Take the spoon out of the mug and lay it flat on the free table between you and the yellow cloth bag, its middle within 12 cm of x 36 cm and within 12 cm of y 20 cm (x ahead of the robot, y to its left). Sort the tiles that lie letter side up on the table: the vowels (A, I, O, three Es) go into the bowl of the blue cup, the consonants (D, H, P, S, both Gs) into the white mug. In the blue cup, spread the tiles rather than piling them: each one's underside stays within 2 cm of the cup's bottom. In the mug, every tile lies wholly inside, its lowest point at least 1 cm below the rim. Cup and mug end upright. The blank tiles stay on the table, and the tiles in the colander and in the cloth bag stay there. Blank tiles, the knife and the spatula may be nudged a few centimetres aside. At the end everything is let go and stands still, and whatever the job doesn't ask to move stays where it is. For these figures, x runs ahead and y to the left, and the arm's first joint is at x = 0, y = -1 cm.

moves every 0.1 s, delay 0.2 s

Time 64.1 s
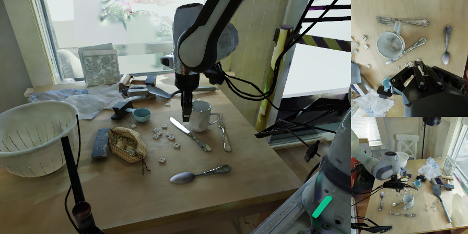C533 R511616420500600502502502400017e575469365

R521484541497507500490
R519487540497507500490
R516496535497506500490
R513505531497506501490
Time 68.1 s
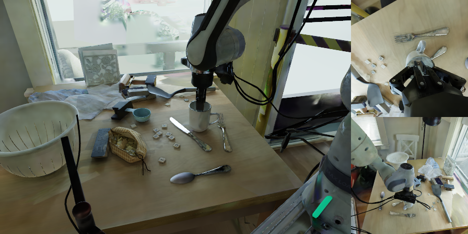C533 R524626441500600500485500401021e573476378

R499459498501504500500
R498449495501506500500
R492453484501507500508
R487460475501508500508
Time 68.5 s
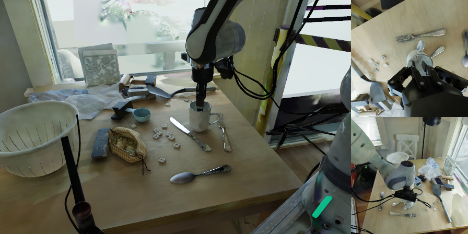C533 R524620442500600499484499401029e574474375

R481479464501509500505
R478494456501509500500
R481504456500509500500
R482514458501509500500
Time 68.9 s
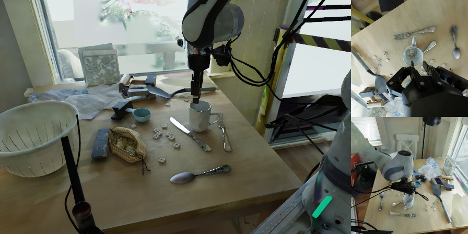C533 R519609437500600500478500402037e578470368

R483520462501509501500
R482524465502509501500
R482532469502509501500
R482539472502509501500
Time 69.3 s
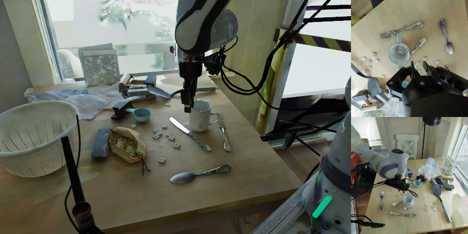C533 R512612425501600498471498404037e576469366

R483543475502509501500
R487546481503508500500
R490544486503507500500
R493540491503507500500
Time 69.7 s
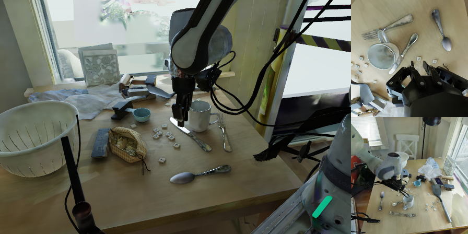C533 R507621416500600498463498407037e571472368

R495534496503506500500
R496527499503505501500
R495523502503503501500
R496519503503503501500
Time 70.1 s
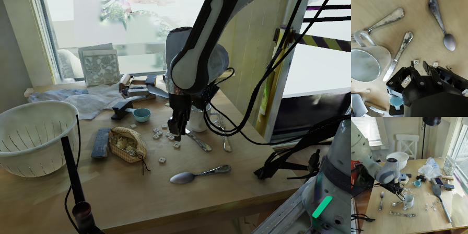C533 R505631412501600497458498409037e564476373

R496517504503502500500
R496516504503502500500
R496515504503502500500
R496515504503502500500
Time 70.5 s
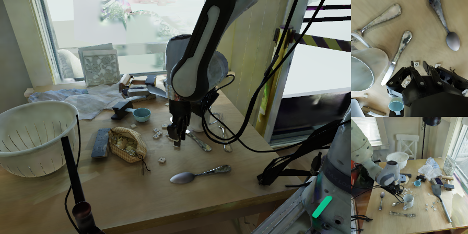C533 R505636412500600497456498410037e562479375

R497515504503501500500
R497512504503501501500
R497510504503501501500
R498507504503501501500
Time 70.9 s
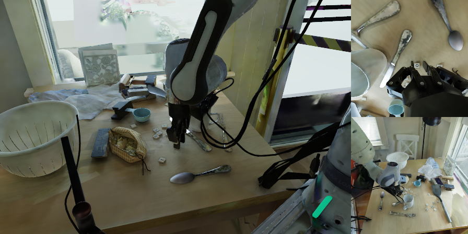C533 R504639412501600497455498411037e560480376

R498505504503501500500
R498505504503501500500
R498505504503501500500
R498505502
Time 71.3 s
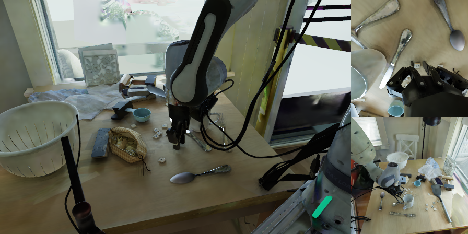C533 R504639412500600497455498411037e559481377

R499504501
R499502500
hold
hold
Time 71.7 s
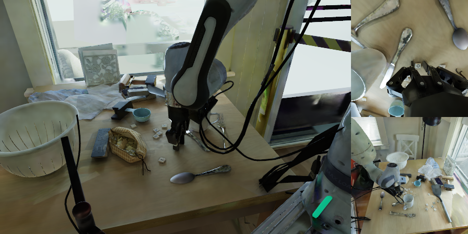C533 R504641412500600499454500411037e558482377

hold
hold
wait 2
R501500500500499500462
R501500500500499500462
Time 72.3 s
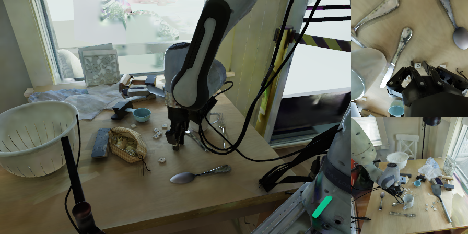C533 R504641413500600500454500411037e557482377

R501500500500500500466
R501500499500500500477
R501501499500500500483
R501501499500500500483
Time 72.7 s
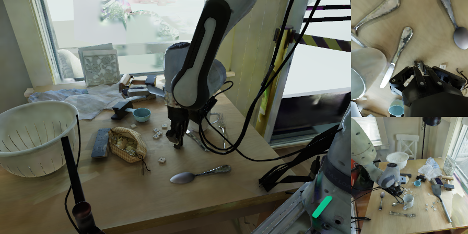C533 R504641413500600500454500411017e558482376

R500490499500500500483
R500479500
R491468509500494500490
R483460518500487500490
R476460526499483499490
R472465532499481499490
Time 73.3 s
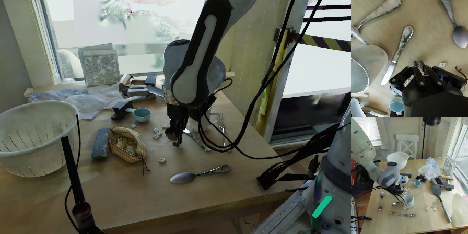C533 R502638414500600501456501410017e559481376

R471472534498481499490
R480482524498486499490
R478488524498486499490
R475493526498484499490
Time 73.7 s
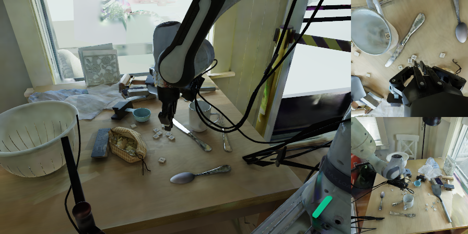C533 R494627424499600502472502404017e561479375

R469493530498482499490
R475496524497486499490
R473497527497486499490
R471499529497484499490
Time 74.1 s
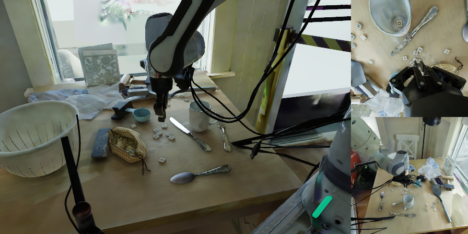C533 R488624431499600502486502401017e560481378

R466498534498482499490
R473499526498486499490
R472502527497486500490
R470505528497484500490
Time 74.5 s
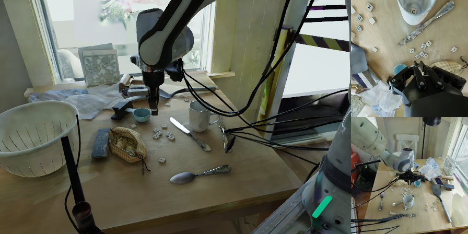C533 R481622440500600503500503400017e557486383

R466506532497483500490
R472506526497487500490
R475511523497488500490
R478515520497488500490
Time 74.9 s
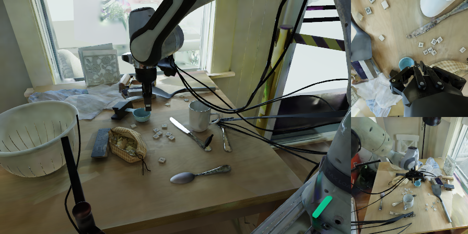C533 R474623448500600503514503401017e554492387

R480516518497488500490
R482515515497489500490
R486514511497492500490
R490512507497494500490
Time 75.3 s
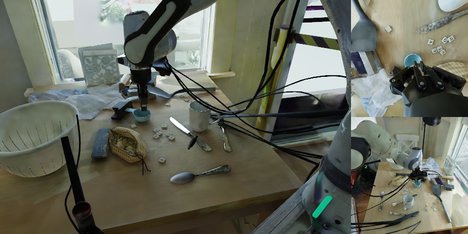C533 R470627453500600502524502403017e551499392

R493510504497495500490
R494508502497496500490
R495507501497496500490
R496507501497496501490
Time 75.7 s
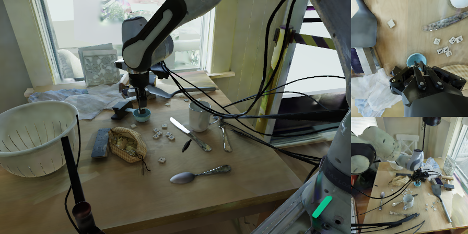C533 R468632455501600502529502404017e549504394

R496507501498496501490
R496504501498497501490
R495501501498498501490
R494499502498498502490
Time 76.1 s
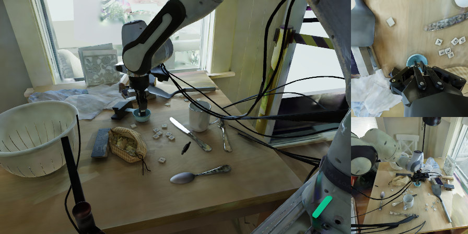C533 R468634455501600502531501405017e548506395

R494498502498498502490
R494498501498498502490
R495498501498498502490
R496499501
R498500501
